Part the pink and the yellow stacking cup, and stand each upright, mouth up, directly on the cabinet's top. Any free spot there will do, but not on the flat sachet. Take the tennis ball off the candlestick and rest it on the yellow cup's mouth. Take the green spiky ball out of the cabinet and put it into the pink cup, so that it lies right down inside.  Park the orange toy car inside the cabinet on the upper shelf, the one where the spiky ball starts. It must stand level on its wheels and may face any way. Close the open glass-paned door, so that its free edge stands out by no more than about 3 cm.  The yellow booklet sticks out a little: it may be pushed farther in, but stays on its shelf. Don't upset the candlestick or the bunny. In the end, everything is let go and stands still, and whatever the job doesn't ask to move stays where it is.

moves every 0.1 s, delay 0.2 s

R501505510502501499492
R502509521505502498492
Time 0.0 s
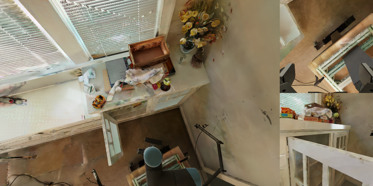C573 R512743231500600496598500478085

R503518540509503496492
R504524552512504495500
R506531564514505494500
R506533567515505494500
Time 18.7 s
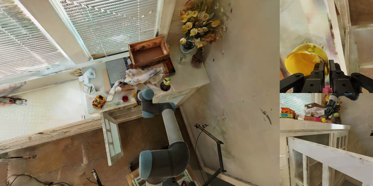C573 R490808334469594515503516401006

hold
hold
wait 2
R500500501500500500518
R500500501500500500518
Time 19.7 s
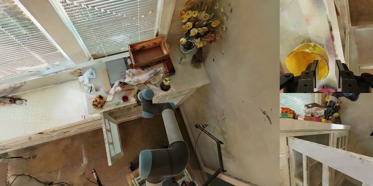C573 R490808335469594515503516401024

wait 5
R503491499
R506482497
R513468499501495499500
R518460502503491498500
R527449509506481495500
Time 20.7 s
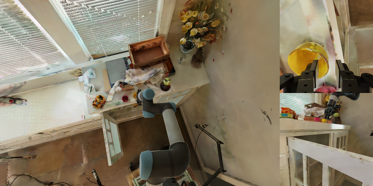C573 R492804334469594514504516401024

R533442513508475493500
R539439517509469491500
R540440518509469491500
R541452519510467490500
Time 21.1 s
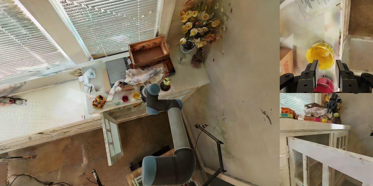C573 R503785338473595513534522409024

R542462518510466490500
R543476518511465490500
R543482518510466490500
R542491518511466490500
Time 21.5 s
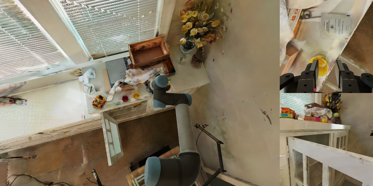C573 R517773344478597514567525431024

R541495517510465490500
R542498517510465490500
R542499518510465490500
R542500518510466490500
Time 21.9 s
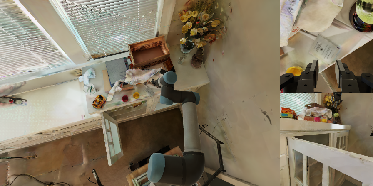C573 R534769351484597519595521476024

R542499518510465490500
R538499517509468490500
R535499516508470491500
R526499511506479494500
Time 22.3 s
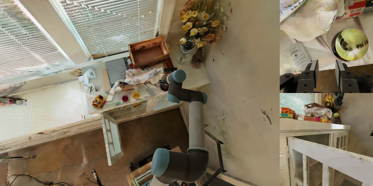C573 R549769358486596524597508521024

R519499508505485496500
R509499504503493498500
R503500502501497499500
hold
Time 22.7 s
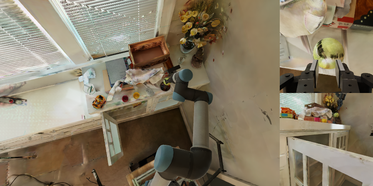C573 R557769361487595528590500543024

hold
R499505501500502500540
R498510502500505500540
R497515503500507500540
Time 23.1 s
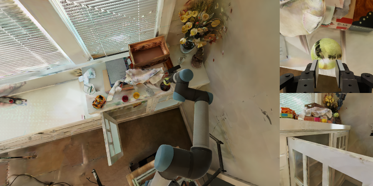C573 R557769361487595528591500542024

R497516503500508500540
R496517503500508500536
R496518503500507500524
R495519504500506500512
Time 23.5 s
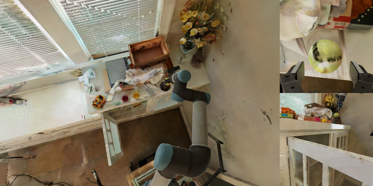C573 R557775362490595529594500533073

R496520504499505500500
R496522505499503500500
R496524506
R496523507
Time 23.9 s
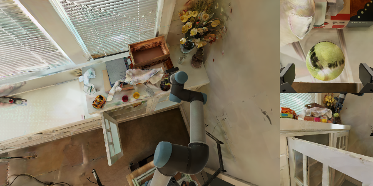C573 R556782364492595529596500527085

R496521506
R497512504
R498504502
hold
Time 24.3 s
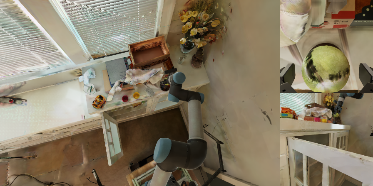C573 R555790366492595529596500527085

hold
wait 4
R499500500500500500460
R500500500500501500460
R500500500500500500460
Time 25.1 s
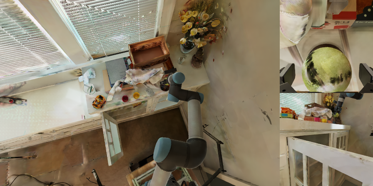C573 R555789366492595529596500527085

R500500500500500500460
R500500500500500500460
R500500500500501500460
R500500500500500500460
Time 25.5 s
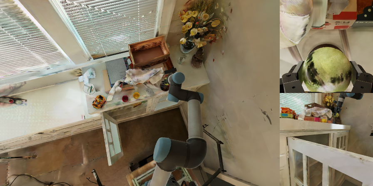C573 R555789366492595529596500526058

hold
hold
hold
hold
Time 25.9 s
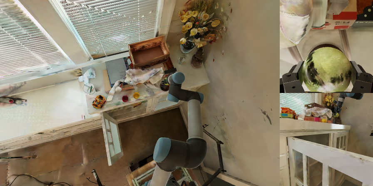C573 R554789366492595529596500526058

R499492499
R497483499
R489480494
R481481490
R466488480
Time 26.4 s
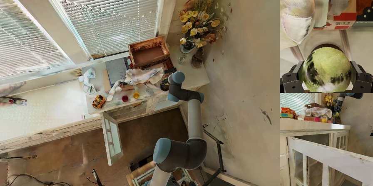C573 R554787366492595529596500526058

R456492474
R446502471499502500490
R442508472498503499490
R440517475496505499490
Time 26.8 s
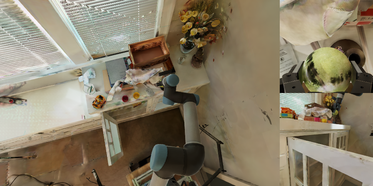C573 R541784358492595529597500526058

R441520476496505499490
R447521480496505499490
R452521482496505499490
R465516487496504499490
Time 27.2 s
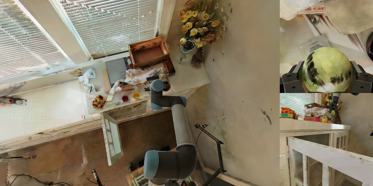C573 R517791348495597524598500520058

R475512490497503499490
R488506495
R495503498
hold
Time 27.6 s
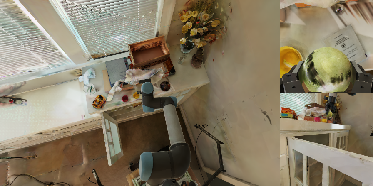C573 R507796345497598520599500516058

hold
R488502498
R477503496
R462505494
R455506493
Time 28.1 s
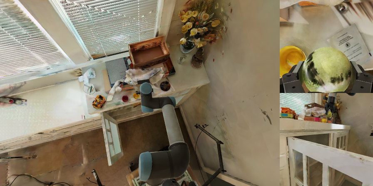C573 R503796344497598520599500516058

R464513495
R478519497
R493520500
R496517500
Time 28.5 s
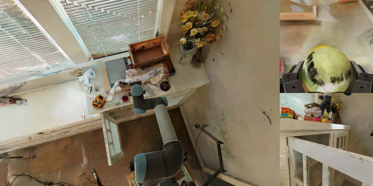C573 R491801342497598520599500516058

R500510500
R500504500
hold
hold
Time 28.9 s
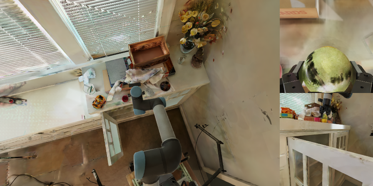C573 R490805342497598520599500516058

hold
R500500500500500500518
R500500500500500500518
R500500500500500500518
R500500500500500500514
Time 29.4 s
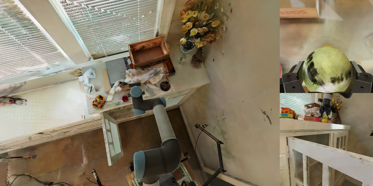C573 R490805342497598520599500516062

hold
hold
hold
hold
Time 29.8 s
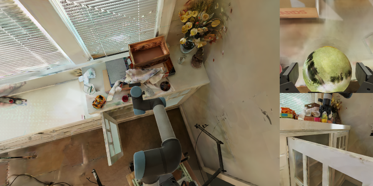C573 R490805342497598520599500516076

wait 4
R500490499
R501480497
R502473491501500500500
R503472486502501500500
R506483471505504500500
R508494460507506499500
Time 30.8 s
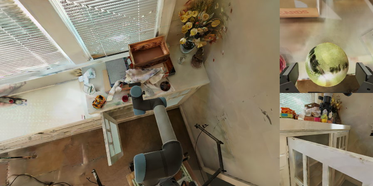C573 R490799340497598520599500516076

R509508447511508499500
R509514443512509498500
R507529449514511498500
R504540460515512498500
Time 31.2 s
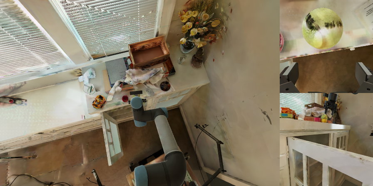C573 R494801321501595532600497506076

R500555478515513498500
R498563488515513498500
R496569496514512498500
R495570496514512498500
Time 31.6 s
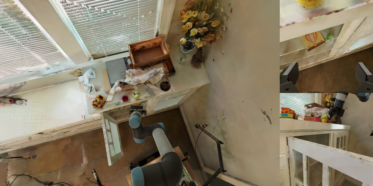C573 R495816311509588546599495491076

R495571497513512498500
R495571498514512498500
R495571501514511498500
R495571503513511498500
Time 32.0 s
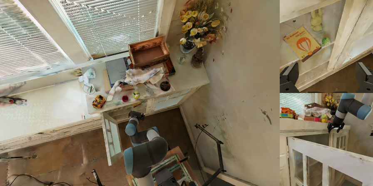C573 R493845310521577560596495473076

R494569511511510498500
R493567517510509499500
R493560525508506499500
R493554527506505499500
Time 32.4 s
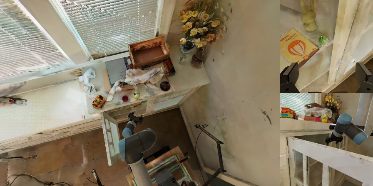C573 R491870313531566568592498460076

R494537522503503499500
R496527515502502500500
R498512507
R499506503
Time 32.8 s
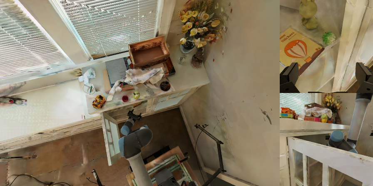C573 R489886321535562570589499455076

hold
hold
R504504508500504500476
R507508515500507500476
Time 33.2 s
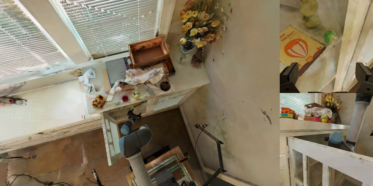C573 R489887322535562570589500455076

R514516527499512501477
R518520533499515501491
R521524539499517501500
R521524539499518501500
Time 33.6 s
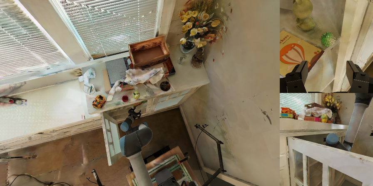C573 R493892330543563564583500444052

R522524538499516501500
R522524535499515501500
R519521527499510500500
R517518519499506500500
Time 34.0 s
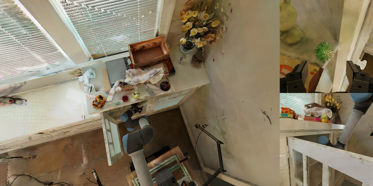C573 R499900343554564555571500430052

R514514512
R513513510
R510512508
R510511507
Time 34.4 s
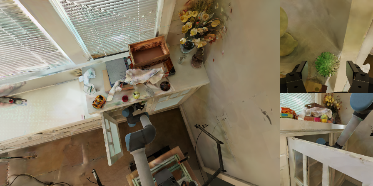C573 R505906350558564550566500425052

R507507504
R504503502
hold
hold
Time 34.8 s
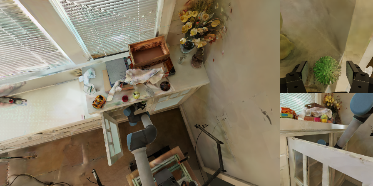C573 R507909352558564550566500425052

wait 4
R500501500500500500460
R500501500500500500460
R500500500500500500460
R500500500500500500464
